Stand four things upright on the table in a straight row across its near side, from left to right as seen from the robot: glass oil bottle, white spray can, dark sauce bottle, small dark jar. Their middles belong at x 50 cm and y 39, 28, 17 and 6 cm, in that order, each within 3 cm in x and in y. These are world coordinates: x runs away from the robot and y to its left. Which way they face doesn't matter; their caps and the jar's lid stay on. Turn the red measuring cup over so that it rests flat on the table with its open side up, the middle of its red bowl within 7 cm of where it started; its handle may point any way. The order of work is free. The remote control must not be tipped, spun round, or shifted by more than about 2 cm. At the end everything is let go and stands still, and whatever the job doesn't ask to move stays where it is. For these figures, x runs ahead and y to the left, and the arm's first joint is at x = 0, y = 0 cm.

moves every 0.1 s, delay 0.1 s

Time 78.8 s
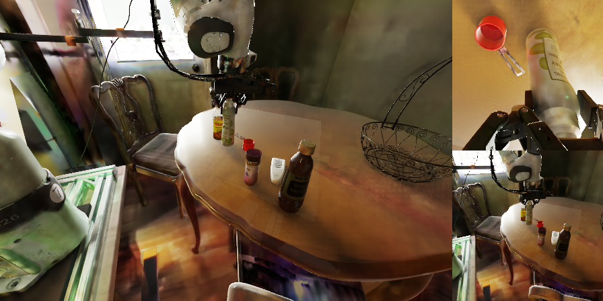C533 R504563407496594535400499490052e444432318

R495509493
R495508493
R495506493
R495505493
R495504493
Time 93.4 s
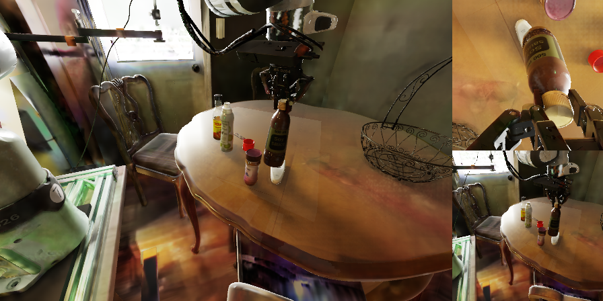C533 R539544369517597516433500574034e436427307

R463499524
R456498520
R451496517500502498490
R449499515500503498490
R450502514500503498490
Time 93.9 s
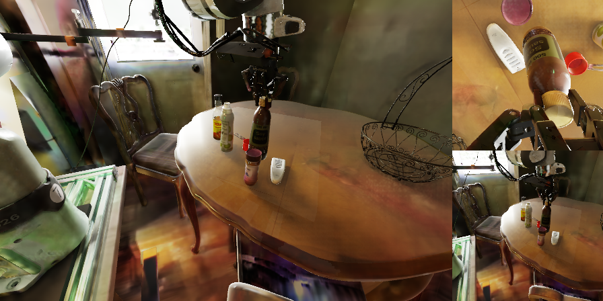C533 R525545378517597516434499576034e431426308

R460502510
R469509506
R477513504
R484514502
R489516502
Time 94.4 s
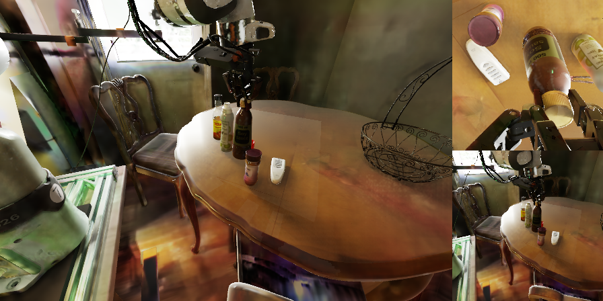C533 R515549381517597515435500576034e426425308

R493515502
R497514503
R498514504
R499510505
R499510504
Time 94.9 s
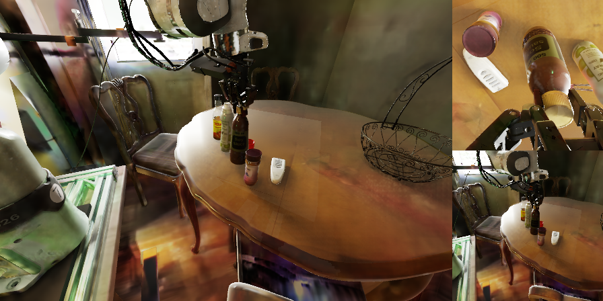C533 R513554380518597514436500576034e428425309

R499509504
R499508504
R500507503
R500506503
R500505503
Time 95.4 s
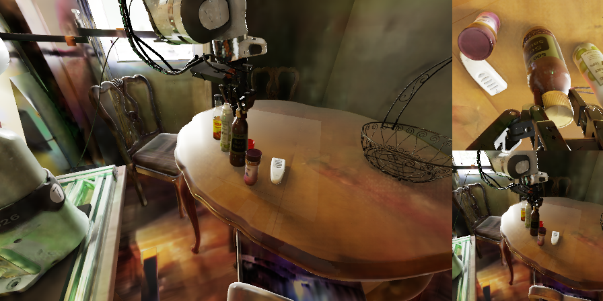C533 R513556381518597515436500576034e430426310

R500504502
R500503502
R500502502
R500501502
hold
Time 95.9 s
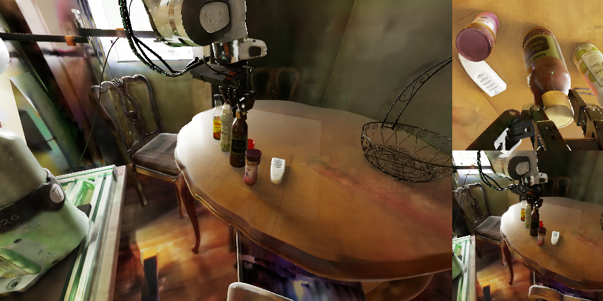C533 R513557381518597515436500576034e431426310

hold
hold
hold
hold
hold
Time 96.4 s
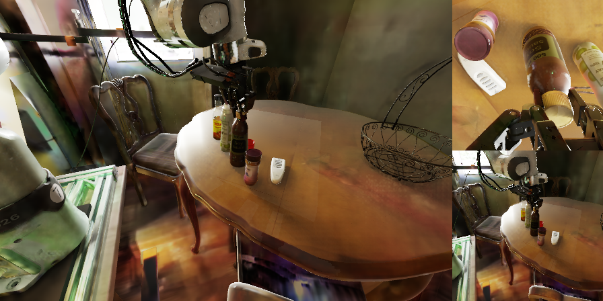C533 R513557381518597515436500577034e431426310

hold
hold
hold
R501503499
R500505499
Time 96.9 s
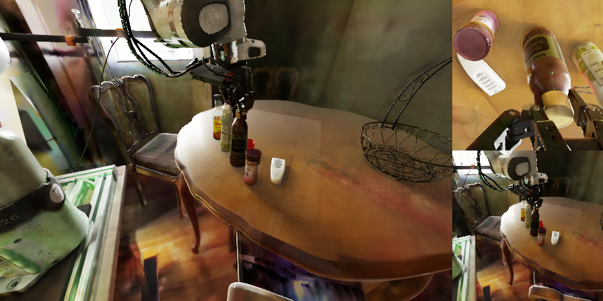C533 R513557381519597515436500577034e431426310

R500505500500500500528
R499505500500500501528
R499505499500500501528
R498506499500500501520
R497507498499500502510
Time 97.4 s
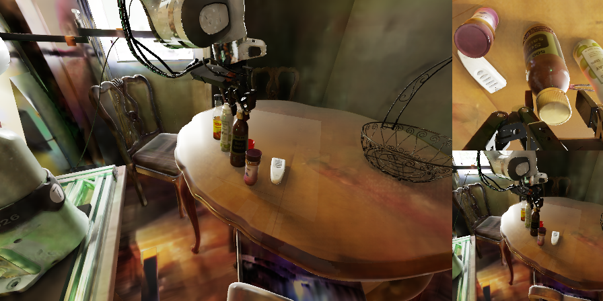C533 R514557382520597516436500577061e431426310

R496507498
R496507498
R497506498
R497505498
R498502498
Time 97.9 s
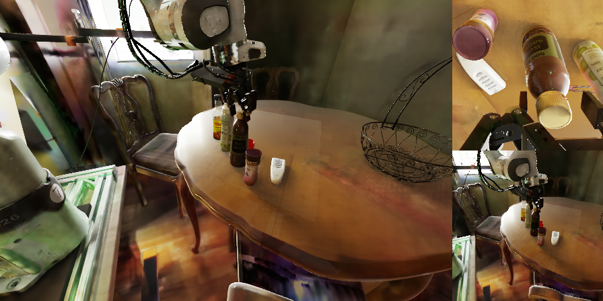C533 R513558381519597516436500577062e432426310

hold
hold
hold
R499487498
R497476497
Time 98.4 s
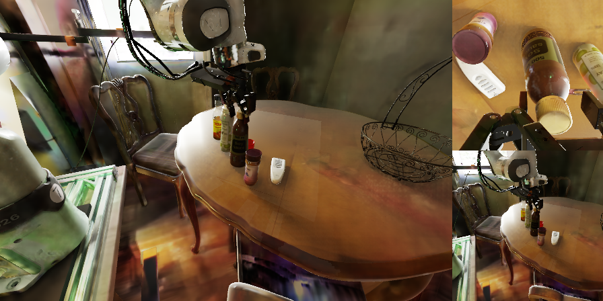C533 R513558381518597515436500577062e429426310

R493461493
R489448490
R485445488501499499527
R482446488502498499527
R481458488502498499524
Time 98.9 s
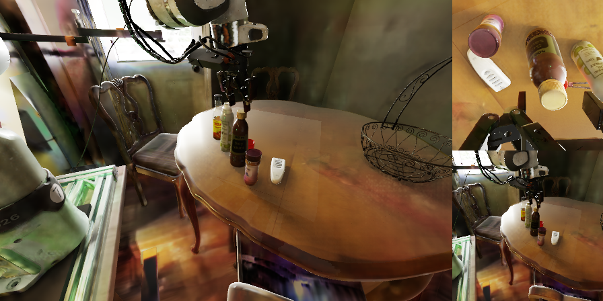C533 R511543378518597514437501578079e419424306

R482469488502498499514
R486483491
R490492494
R493497497
R494499499
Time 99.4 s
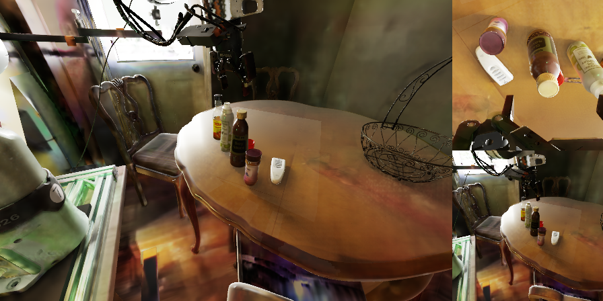C533 R508537375520597514437502577088e410423303

R495499500
R495498501
R496498501
R497498500
R498499500
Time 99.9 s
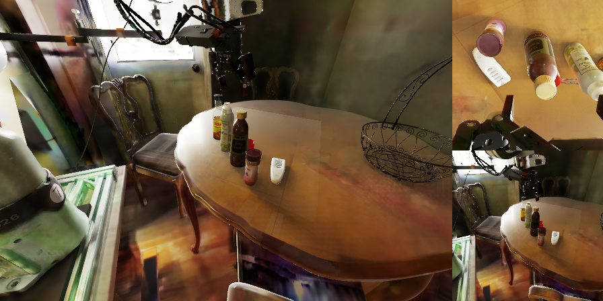C533 R507537375518597516436500577088e409423303

hold
hold
hold
hold
hold
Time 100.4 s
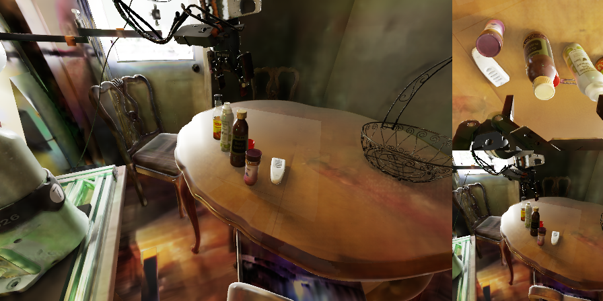C533 R507537375518597516435500576088e409423302

hold
hold
hold
hold
hold
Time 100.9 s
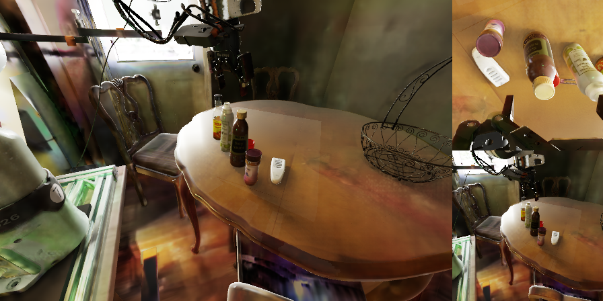C533 R507537375518597516435500576088e409423302

hold
hold
hold
hold
hold
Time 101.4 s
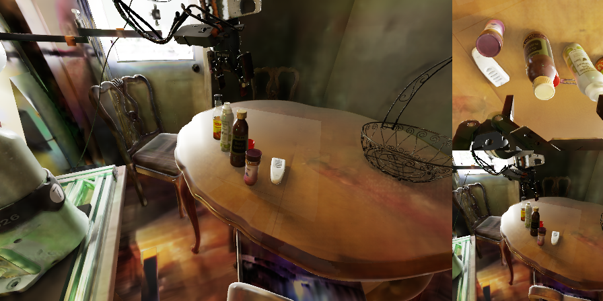C533 R507537375518597516435500576088e409423302

hold
hold
hold
hold
hold
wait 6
done
